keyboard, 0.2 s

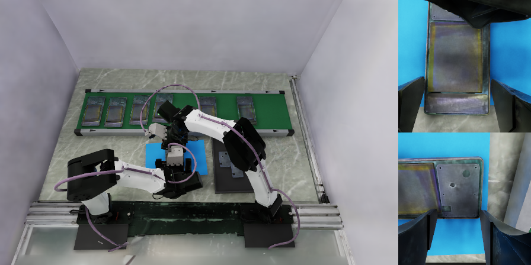R -57 930 461, -30 95 0, -2 0 100, 56. L -71 938 359, -6 58 81, 100 2 6, 80. Camera 962, 3 87 49, 100 -3 0

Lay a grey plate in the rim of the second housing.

L> x18
